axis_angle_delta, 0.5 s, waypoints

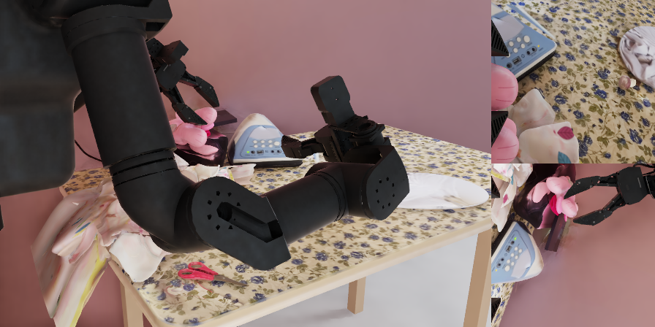R 466 -170 206, 36 92 -12, 86 -29 42, 93. L 472 152 185, 65 -26 -71, -75 -10 -65, 54. Camera -278 -807 455, 64 70 -32, 74 -68 0

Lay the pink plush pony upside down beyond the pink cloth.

right position: 0.1 0.1 -0.1; rotation: 0.43 -0.39 0.81 0.2; gripper: 9.2
left position: -0.1 -0.1 -0.2; rotation: -0.70 0.39 -0.60 0.2; gripper: 0.0
